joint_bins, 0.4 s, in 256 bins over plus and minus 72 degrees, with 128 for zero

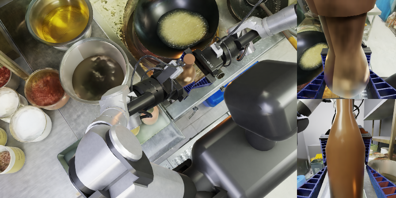R joints 103 -146 -73 -108 -37 -60 -65, 291 -24 296, 0 98 18, 100 1 0, 90. L joints 30 159 24 -128 65 -41 59, 289 -28 321, 0 -90 -43, -100 0 0, 77. Camera 109 263 1165, 21 -16 -97, -59 -81 0

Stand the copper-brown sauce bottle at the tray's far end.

132 135 133 141 137 108 134 225 126 124 121 129 123 126 125 138
